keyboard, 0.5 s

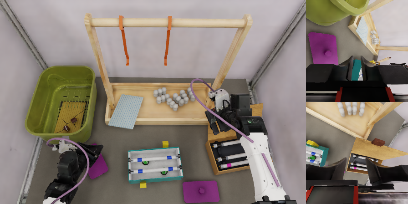R 282 825 384, -17 81 56, 90 -11 43, 67. L -227 904 296, 17 49 85, 56 -76 33, 26. Camera 1050, 1 86 50, 100 -1 0

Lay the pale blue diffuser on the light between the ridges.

R> d46 r16 w38 i2 e11 j4 L> d25 f19 w25 i4 q9 l10
